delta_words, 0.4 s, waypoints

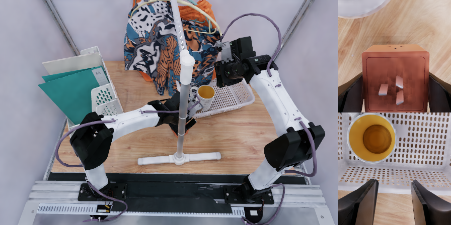R 219 614 516, -17 78 60, 94 -5 33, 35. L 44 778 388, 46 84 27, 52 -1 -85, 60. Camera 858, -1 86 51, 100 1 0

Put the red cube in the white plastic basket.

R down 2 tipaway 0 L right 8 up 46 away 5 tipaway 3 tipright 4 close 41
